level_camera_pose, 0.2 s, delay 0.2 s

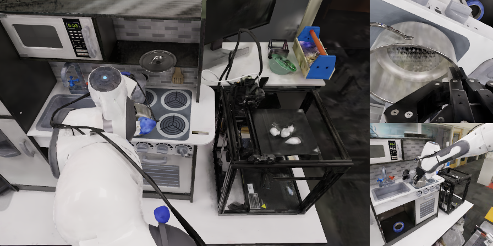R -222 682 574, -15 91 40, -93 0 -36, 5. Camera 1249, 1 77 64, 100 -1 0
R444671394485591540407500464005

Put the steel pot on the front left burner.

R444670394485591539407500464046
